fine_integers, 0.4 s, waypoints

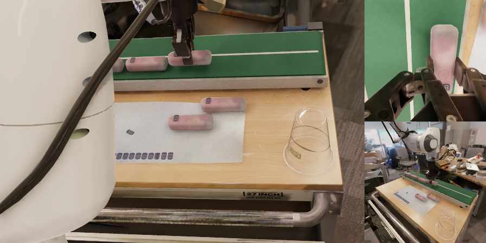R 645 11 79, 0 0 -100, -100 -2 0, 30. Camera -120 -195 697, 66 22 -72, 15 -98 -16
64526,1111,7905,-22389,22027,97,2972

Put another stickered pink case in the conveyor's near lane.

65032,995,6598,-22414,22037,0,0
